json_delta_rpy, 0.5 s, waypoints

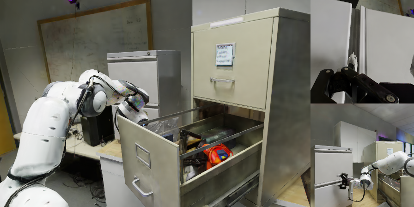R 768 296 367, 58 80 17, -23 -5 97, 80. Camera -176 -545 642, 81 53 -24, 53 -84 -5

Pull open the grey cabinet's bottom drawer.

{"arm": {"position": {"x": 1.1, "y": 2.6, "z": -3.9}, "rotation": {"roll": -0.5, "pitch": 0.3, "yaw": -1.0}}}
